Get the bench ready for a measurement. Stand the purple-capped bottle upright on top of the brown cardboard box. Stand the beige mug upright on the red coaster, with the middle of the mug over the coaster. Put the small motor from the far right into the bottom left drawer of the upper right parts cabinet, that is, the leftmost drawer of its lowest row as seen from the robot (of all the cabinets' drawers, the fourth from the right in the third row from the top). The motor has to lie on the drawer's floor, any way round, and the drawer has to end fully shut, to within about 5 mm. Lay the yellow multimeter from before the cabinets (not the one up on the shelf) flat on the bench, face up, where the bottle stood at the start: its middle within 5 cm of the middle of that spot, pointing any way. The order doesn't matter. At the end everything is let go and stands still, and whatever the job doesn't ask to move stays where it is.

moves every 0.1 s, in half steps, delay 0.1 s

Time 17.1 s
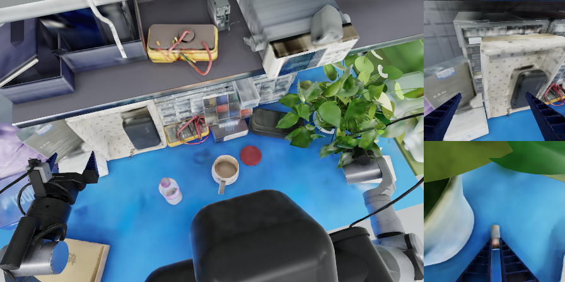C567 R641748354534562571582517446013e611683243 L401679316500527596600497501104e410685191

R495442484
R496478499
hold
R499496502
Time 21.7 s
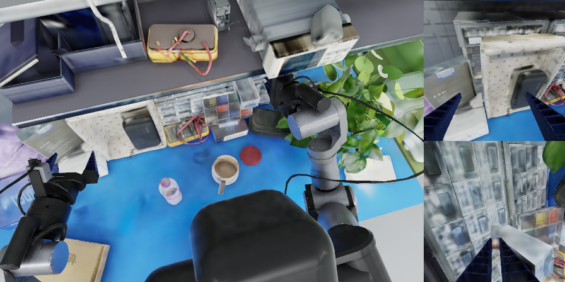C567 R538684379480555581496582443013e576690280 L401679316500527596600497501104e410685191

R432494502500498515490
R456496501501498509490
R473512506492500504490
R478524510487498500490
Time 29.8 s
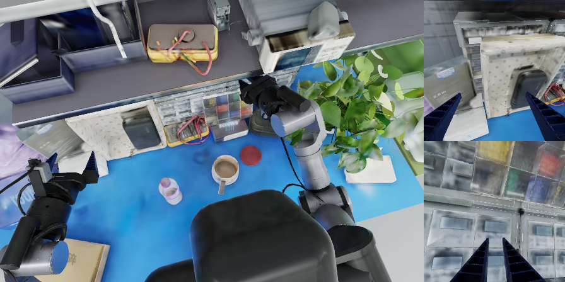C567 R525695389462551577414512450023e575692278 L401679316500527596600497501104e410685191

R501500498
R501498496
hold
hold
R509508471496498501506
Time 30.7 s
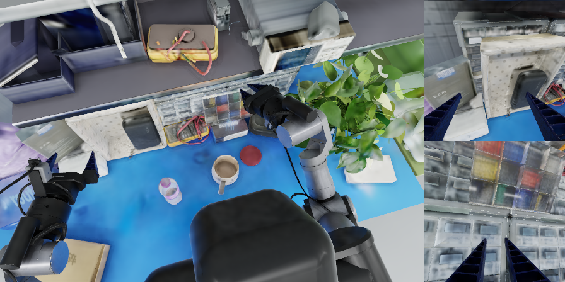C567 R527698375459555573416508447034e580695269 L401679316500527596600497501104e410685191

R510524434490492499500
R504530434487490494500
R499534437486490491500
R492536439487488489500e504506480
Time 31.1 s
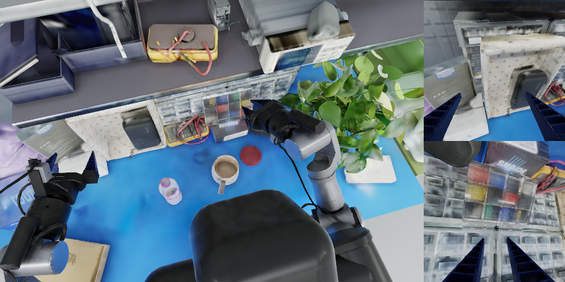C567 R528704363457562565419506441037e584697264 L401679316500527596600497501104e410685191

R489540440485486489500e501506484
R487540441485486489500
R489540442485486489500
R489542440485486489500
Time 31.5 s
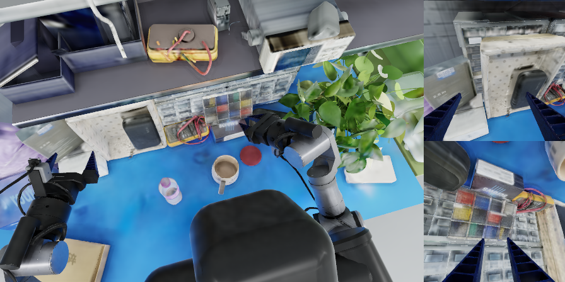C567 R526712351456572554426505433037e585697261 L401679316500527596600497501104e410685191

R489542440485486489500
R489542440485486489500
R491538443485486489500
R494524465490492493500
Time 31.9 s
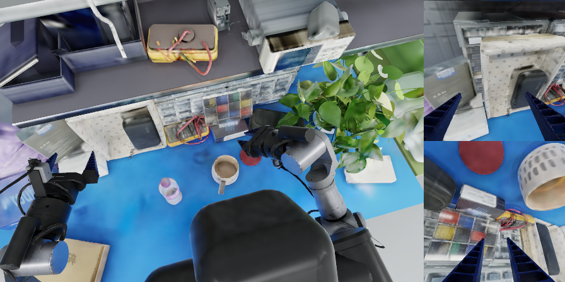C567 R523721339458581540433502425037e586697260 L401679316500527596600497501104e410685191

R494520471494494494500
R496522467492492493500
R496524465492492493500
R497516476495494494500
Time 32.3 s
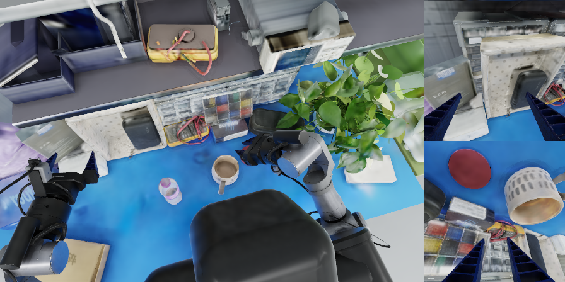C567 R522725333459585534437501423037e587697260 L401679316500527596600497501104e410685191

R498514480495496494500
R498512485495496496500e515492507
R498508487e518490508
R499508489497496497500
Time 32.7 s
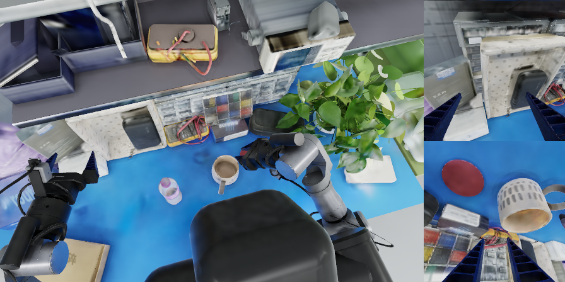C567 R522727330461587530439500421037e588696260 L401679316500527596600497501104e410685191

R498508487497496497500
R497508489497496497500
R499508489
R500506492
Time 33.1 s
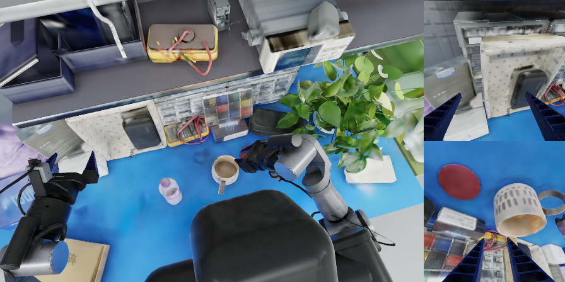C567 R521729328461588528441500419037e590695260 L401679316500527596600497501104e410685191

R501504496e515490507
Re514490509
hold
hold
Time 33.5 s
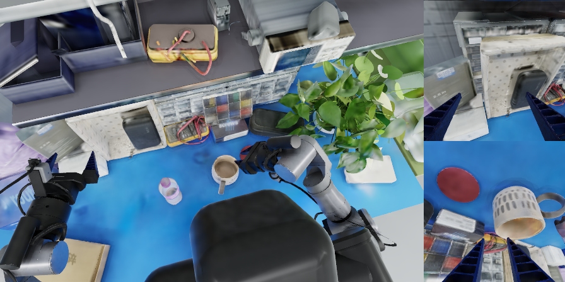C567 R522729327462588528441500419037e591695260 L401679316500527596600497501104e410685191

hold
R489518507
R481540513
R479554514
R481552515
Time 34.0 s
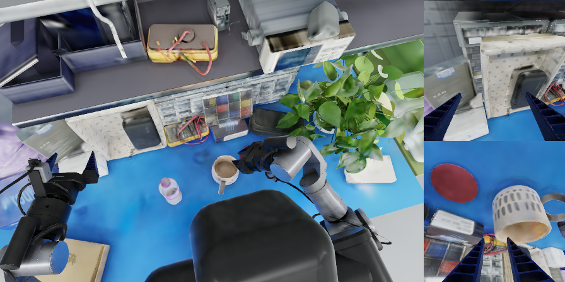C567 R518737330461588528441500419037e588696260 L401679316500527596600497501104e410685191

R484544512
R486540510
R492524506498500499464
R499510502498500499464
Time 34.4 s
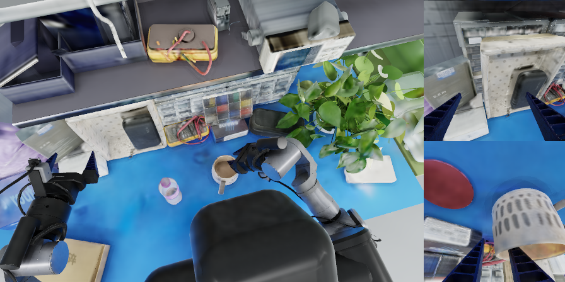C567 R516743331462588528441500419024e586697260 L401679316500527596600497501104e410685191

R500502500500500500477
R502502501501500498493
R502500501501500498494
R502502501498500499494
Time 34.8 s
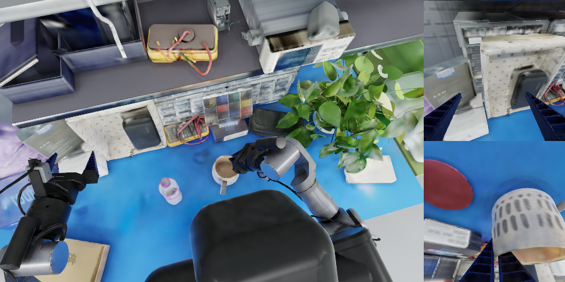C567 R515743331462588528441500419008e586697261 L401679316500527596600497501104e410685191

R502486501
R502470501
R497442503
R494424505
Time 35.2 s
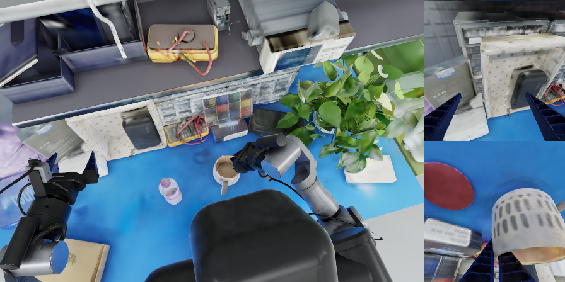C567 R516738331463589526441498419008e586696262 L401679316500527596600497501104e410685191

R494448505e493496515
R496478505e493502502
R497496501
R497496501
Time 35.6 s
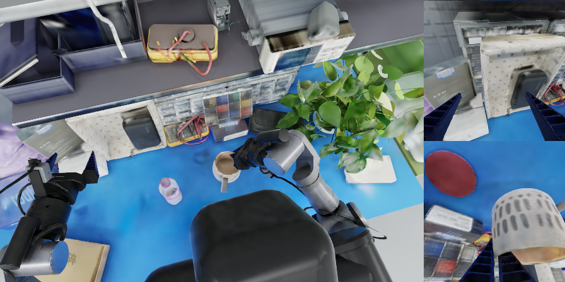C567 R516732331462589527441499419008e586695265 L401679316500527596600497501104e410685191

R497496501
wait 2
R520498517
R544500533
R560502544
R558502541
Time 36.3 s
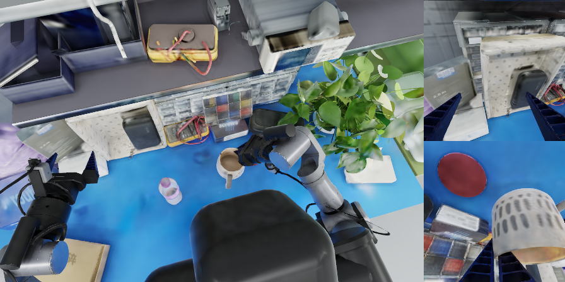C567 R524732337462588527442499419008e589693266 L401679316500527596600497501104e410685191

R558502541
R558502541
R558504543
R553504540
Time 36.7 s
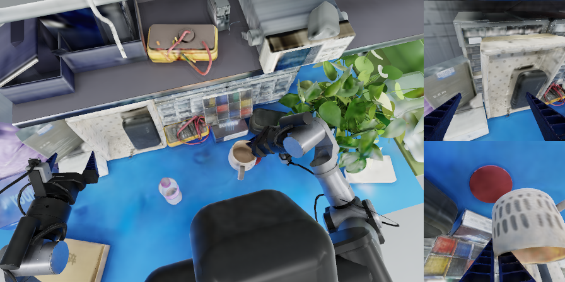C567 R535733345462588527442499419008e593691268 L401679316500527596600497501104e410685191

R536504526
R524514518
R518522516
R521524515
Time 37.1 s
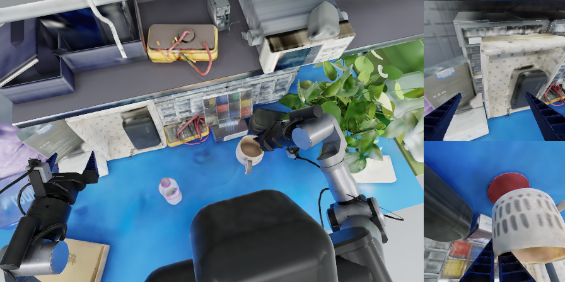C567 R539735348462588527441499419008e594689269 L401679316500527596600497501104e410685191

R515518511
R511516505
R505516504
R504516501
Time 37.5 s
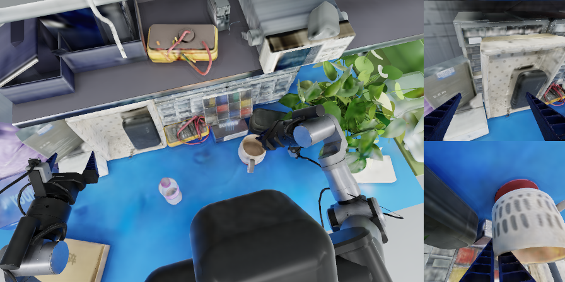C567 R541739350462588527441499419008e594690269 L401679316500527596600497501104e410685191

R503518499
R503518499
R503518499
R503512499
